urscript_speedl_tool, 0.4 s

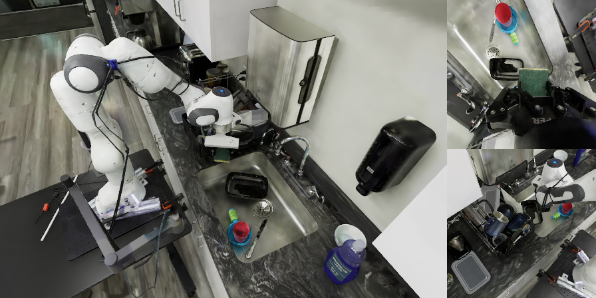R -3 858 808, 2 100 2, -99 2 13, 65. Camera 1172, 0 71 70, 100 0 0

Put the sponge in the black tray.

speedl(in_tool([-0.019, -0.154, 0.204, -0.10, -0.20, 0.02]), a=5)
rq_move(185)
